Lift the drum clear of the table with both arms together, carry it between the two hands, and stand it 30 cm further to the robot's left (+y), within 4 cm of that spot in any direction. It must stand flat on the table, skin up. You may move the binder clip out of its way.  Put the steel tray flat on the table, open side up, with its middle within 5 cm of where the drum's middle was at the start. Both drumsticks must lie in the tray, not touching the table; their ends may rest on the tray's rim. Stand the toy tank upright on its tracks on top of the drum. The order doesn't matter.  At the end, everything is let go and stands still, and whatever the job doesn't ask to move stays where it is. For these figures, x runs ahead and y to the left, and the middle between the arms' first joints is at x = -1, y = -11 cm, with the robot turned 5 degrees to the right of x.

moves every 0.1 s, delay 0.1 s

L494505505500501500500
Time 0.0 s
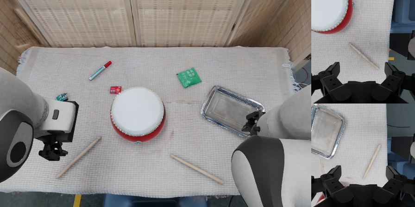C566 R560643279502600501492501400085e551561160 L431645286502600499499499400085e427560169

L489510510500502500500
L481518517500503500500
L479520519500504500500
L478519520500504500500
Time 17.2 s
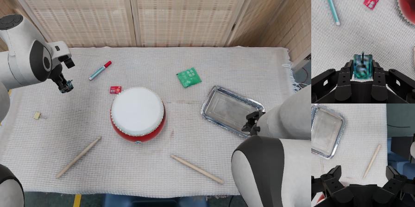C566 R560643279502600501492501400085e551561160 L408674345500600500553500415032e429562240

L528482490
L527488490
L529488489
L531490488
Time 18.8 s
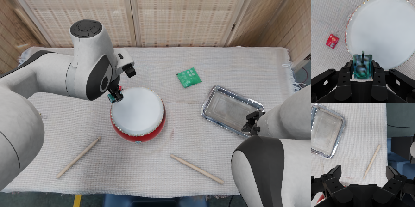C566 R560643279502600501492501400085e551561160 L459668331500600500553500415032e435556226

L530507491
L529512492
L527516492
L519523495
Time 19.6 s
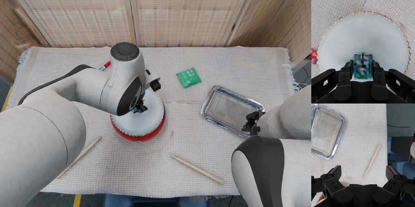C566 R560643279502600501492501400085e551561160 L477682326499600500553500415032e441559231

hold
L500500500500500500524
L500500500500500500524
L500500500500500500524
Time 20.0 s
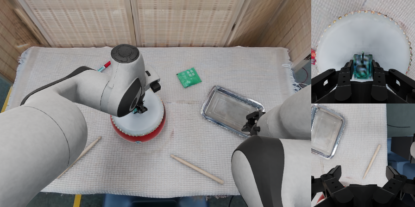C566 R560643279502600501492501400085e551561160 L477683326499600500553500415040e441559232

L500500500500500500516
L500492500500500500507
L500483500
L500471500
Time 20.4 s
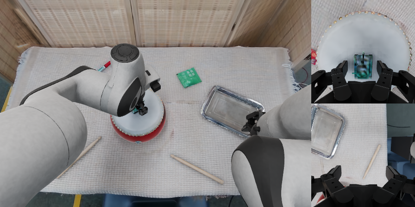C566 R560643279502600501492501400085e551561160 L477680327500600500553500415056e440558230

L499465499
L499471499
L499479499
L499492499
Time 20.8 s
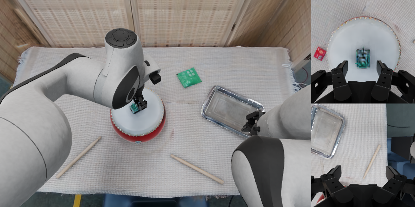C566 R560643279502600501492501400085e551561160 L477669327500600500553500415056e438557226

L499498499
hold
hold
hold
hold
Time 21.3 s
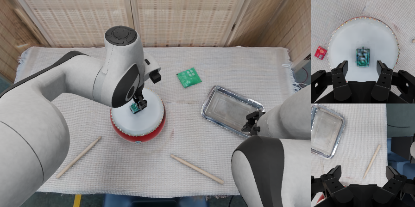C566 R560643279502600501492501400085e551561160 L477668327500600500553500415056e438556225

R496506506500500502500 L494499500500502498500
R491513511500499504500 L489500500500503496500
R486521518500499506500 L482500500500504494500
R485523520500499507500 L479502499500505493500
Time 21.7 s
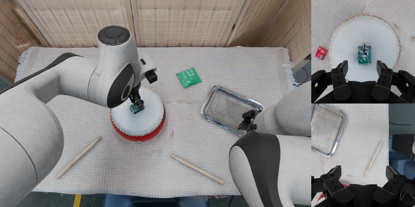C566 R557646282498600501493501400085e552560164 L474668327503600500551499414056e436556224

R484523521500498507500 L479503499501506492507
R484523521500498507500 L478504500501506492507
R484522522500499507500 L479505499501506492509
R484522522500499508500 L479506499501506492500
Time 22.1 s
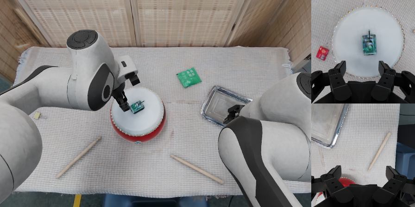C566 R550656290488599500495499400085e554556176 L464669326513599500543495410064e433555222

R485522521500498508500 L480508500501506492508
R484523521500498507500 L480510500501506493505
R484523521501499507500 L483512501501506493508
R483522522501499507500 L484515501502506492505
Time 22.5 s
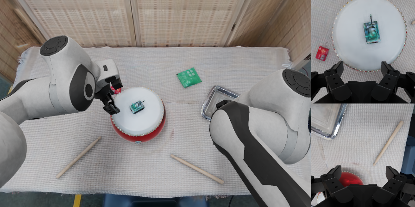C566 R544665298478598499497499400085e555553190 L456672325522597500534493406073e431555221

R485522522501499508500 L486518501502506492508
R485522522500499508500 L485518501502506492505
R484523522500499507500 L487518502502506493506
R484523521500498507500 L487518502502505492500
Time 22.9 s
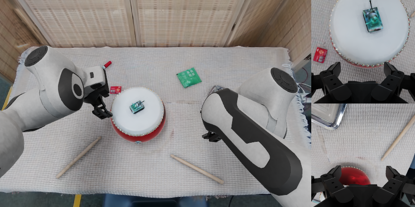C566 R536676307467594499498498400085e554554207 L449680325534594501524492403083e430556226

R483523522501498507500 L488519501502505492500
R485522522501499508500 L488519501503506492500
R485522522501499507500 L488519502503506493500
R484522521501499507500 L489519502503505492500
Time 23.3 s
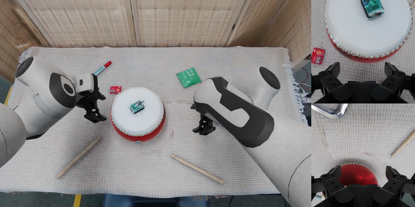C566 R530684314459591499500499400085e552556220 L444687325542591501517494402085e430558231

R483523522501499507500 L489520502503505492500
R484522521501499507500 L490518502503505493500
R491514514500499505500 L494511503502503496500
R493510511500499504500 L496508503502502496500
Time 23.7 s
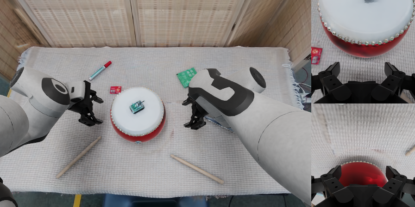C566 R524693321451587498502499400085e549561232 L439695325550587501509496401085e429561238

R493508510500499504500 L496507502502502496500
R491511511501500504500 L494510501501502496500
R493512509 L495508502501502497500
R496505506501500502500 L499504503501502498500
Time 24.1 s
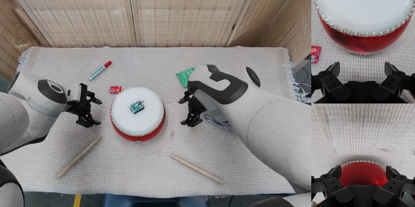C566 R521697325446584498503499400085e549565239 L437698325554584502506498400085e429563242

R496504505 L499504502501501498500
R497505505500499502500 L499504502
R497506505 L498504501501501498500
R496505505500500502500 L498503501
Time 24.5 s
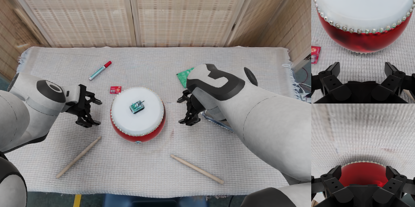C566 R519699327445583498503500400085e548567241 L436700325556583501504499400085e428564244

R496505505 L498503502501501498500
R497505504500500502500 L499503502
R499503503 L500502502
L500501502
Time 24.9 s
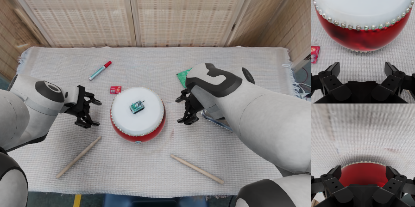C566 R518701328443582498503500400085e548568243 L436701324557582501504499400085e428565245

L501500502
hold
hold
hold
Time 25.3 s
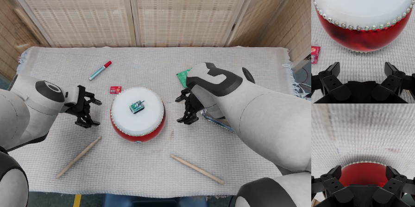C566 R518701328443582498503500400085e548569245 L436701325557582502504500400085e428565246

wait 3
R495508500 L505508500
R489516500 L510516500
R484526500 L517525500
R482529501 L519527500
R484524501 L516523500
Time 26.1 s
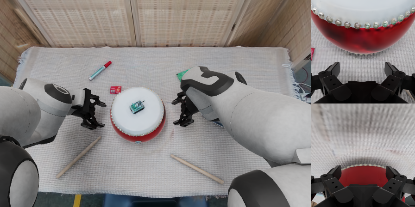C566 R513708328443582498503499400085e547571247 L440708325557582501503499400085e430568250

R487520501 L512519500
R488510502 L512510501
R486505502 L515503501
R486501501 L515499501
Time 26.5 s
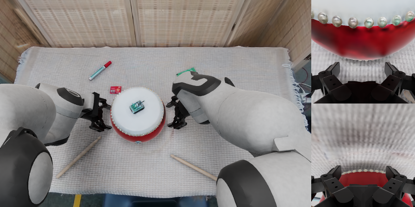C566 R507714327442582498503500400085e544575251 L447714325558582501503499400085e432571254

R487501500 L513499500
R491502500 L509499500
R491501501 L510499500
R491498501 L510495500
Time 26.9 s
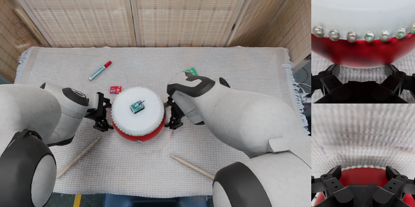C566 R504714327443582498503500400085e543575251 L449715325557582502503500400085e433571254

R491494501 L510492500
R491486500 L510484500
R491479500 L510477499
R491472498 L510470499
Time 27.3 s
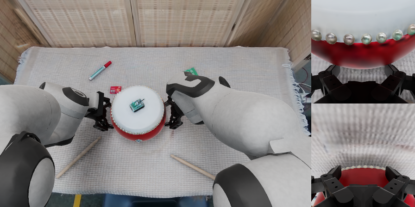C566 R504712328444583499503501400085e543574250 L449712325556583502504500400085e433569252

R491471497 L510468498
R491474497 L510472498
R491477498 L510476498
R491487498 L510486499
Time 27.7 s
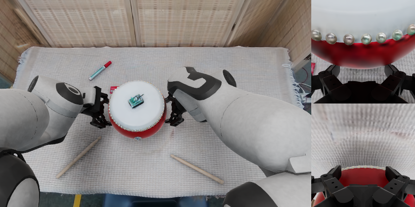C566 R504702328444583499503501400085e544569244 L449702325556583502504500400085e432565245

R490494498 L510492499
R490499498 L509496499
R490499498 L509496499
R491497499 L510495500
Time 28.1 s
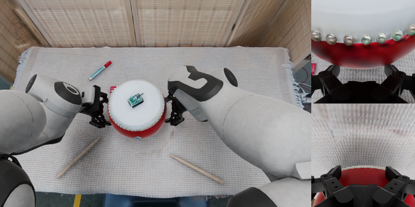C566 R504700328444583499503500400085e544568243 L449701325556583502504500400085e431564244

R491497499 L510495500
R491497499 L510495500
R491497499 L510495500
R483497500 L502495501
R474497500 L493495501
R462498500 L482495501
R458499500 L477495501
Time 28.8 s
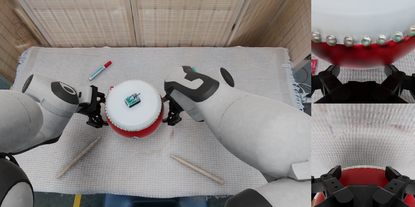C566 R500700328444583498503500400085e543568243 L445701325556583502504500400085e430564244

R457499500 L476496502
R458498501 L477496502
R457498501 L477496502
R457498501 L477495502
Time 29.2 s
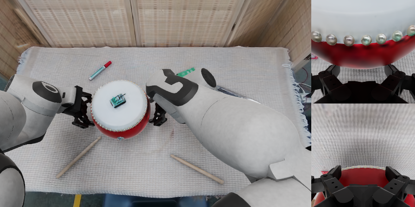C566 R484700327444583498503500400085e538570244 L429701325556583502504500400085e426565245

R457498501 L477495502
R457497500 L477496502
R457498500 L477496502
R457498500 L477496502
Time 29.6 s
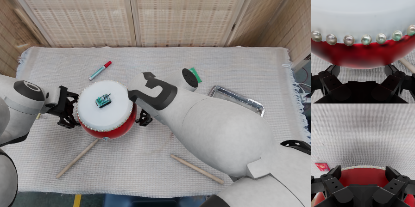C566 R472700327444583498503500400085e534572245 L417701324556583502504500400085e422566247

R457498501 L477496502
R457497501 L477496502
R457497500 L477496502
R457497500 L477496502
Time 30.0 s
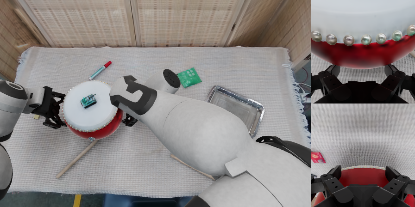C566 R458700327444583498503500400085e529575247 L403701324556583502504500400085e418568250

R457498500 L477496502
R457498501 L477496503
R457498501 L477497503
R458499500 L477498502
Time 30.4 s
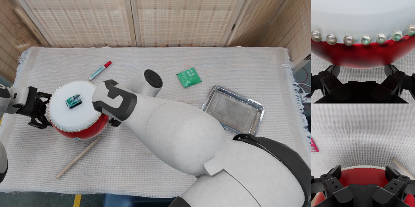C566 R443701327444583498503500400085e523579248 L388701324556583502504500400085e413572253

R459505500 L479504502
R461510500 L480509502
R469519501 L488518503
R476523501 L495523503
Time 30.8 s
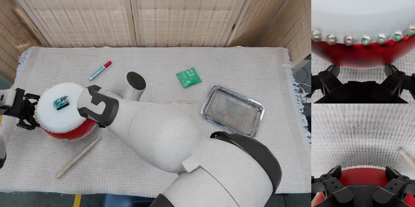C566 R432705327444583498503500400085e518584250 L377705324556583502504500400085e408577257

R485520501 L505520503
R488514501 L508515503
R490507500 L509507502
R490506500 L509507501
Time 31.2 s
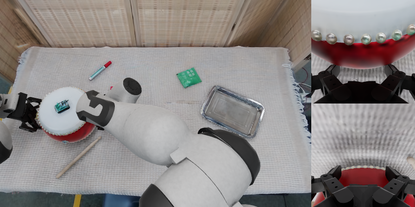C566 R430714327444583498503500400085e515591254 L374714324556583502504500400085e405582261

R492503500 L507504501
R496500500 L504501502
R504499500 L496498502
R512498500 L488498501
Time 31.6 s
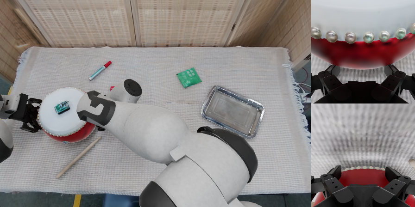C566 R429715327443582498503500400085e515591255 L375715324557582502504500400085e404584262

R522491499 L478490501
R527484499 L473483499
R524472498 L476471500
R521466498 L479465500
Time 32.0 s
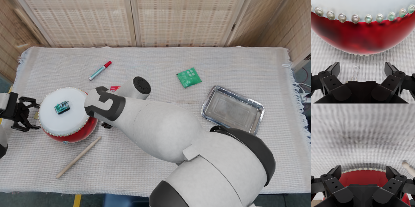C566 R437710328443582498503500400085e520587253 L366710324557582502504500400085e401584261

R512479497 L490477499
R505495497 L497493498
R500507498 L502505498
R499504501 L501503500
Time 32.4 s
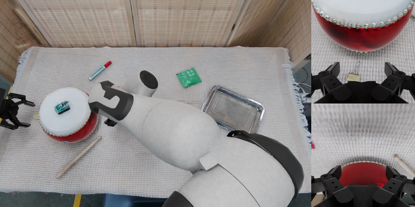C566 R442703327443582498503499400085e524580250 L362703324558582502504500400085e400582259

R499499502 L500498501
hold
R501502499
hold
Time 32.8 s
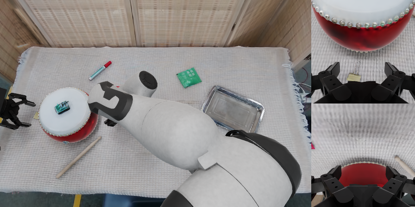C566 R442703327443582498503500400085e524580250 L362703324557582502504500400085e400582259

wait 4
R507495499499500499500
R515489498499501498500
R530476495498503496500
R538469492497504494500
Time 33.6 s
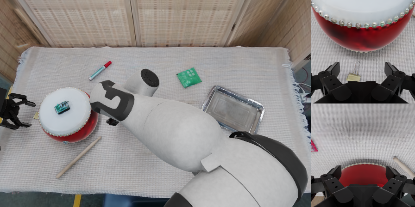C566 R447699327445584498501498400085e526577247 L362703324557582502504500400085e400582259

R545465490497505493500
R546465491497505493500
R545467491497505493493
R543468491497504493493
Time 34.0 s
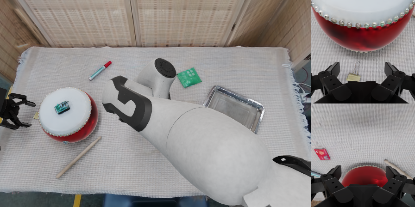C566 R466685325454589498493495400082e533566236 L362703324557582502504500400085e400582259

R537474493498504494493
R533480493498503495500
R531486494498503496495
R533487494498503496500
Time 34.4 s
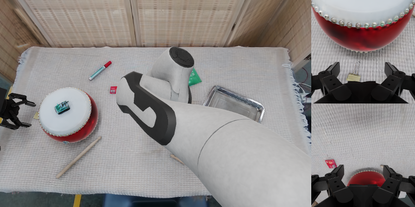C566 R478676324460591498488493401075e539561228 L362703324557582502504500400085e400582259

R535490493499503495494
R535492493499503495500
R535496493499504496495
R536499493499504496500
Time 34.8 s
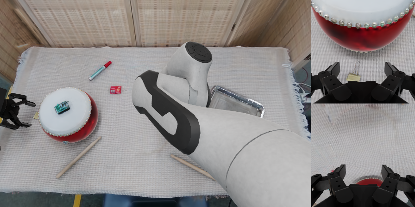C566 R494672322466594499482492402068e544558222 L362703324557582502504500400085e400582259

R536502493499503496495
R534504493499503496500
R534507494499503496495
R535509494499503495500
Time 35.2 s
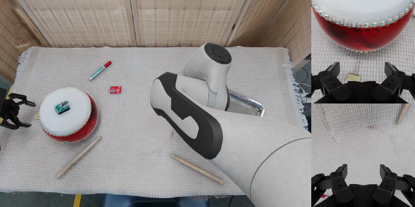C566 R507673321471596499477492403062e547556220 L362703324557582502504500400085e400582259

R534510494499503495495
R533510494499504496500
R534510494500504496495
R534510494500503496500
